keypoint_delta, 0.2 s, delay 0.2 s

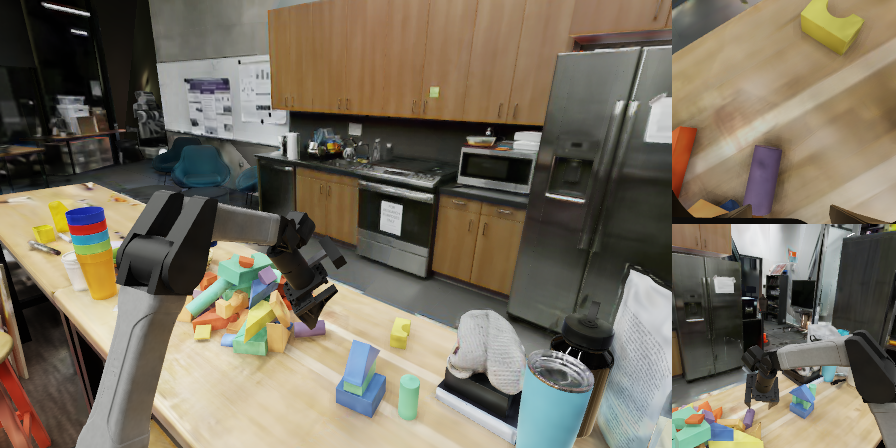R -62 470 721, 44 85 28, 35 13 -93, 67. Camera 556, 0 33 95, 100 -1 0

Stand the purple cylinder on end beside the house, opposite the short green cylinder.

R499500534500510488482509473
